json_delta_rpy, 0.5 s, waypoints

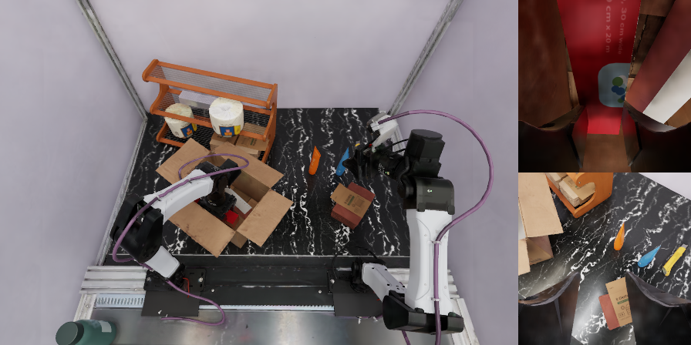R 263 -238 352, 75 52 -42, 57 -82 1, 49. L 210 143 73, 3 11 -99, 87 -49 -3, 36. Camera -159 2 975, 51 3 -86, 1 -100 -2

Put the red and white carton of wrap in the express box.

{"right": {"position": {"x": 0.1, "y": 0.1, "z": 0.9}, "rotation": {"roll": -0.3, "pitch": 0.3, "yaw": -0.3}}, "left": {"position": {"x": 2.6, "y": -5.5, "z": -18.4}, "rotation": {"roll": -6.4, "pitch": -1.4, "yaw": -4.0}, "grip": 0.00}}
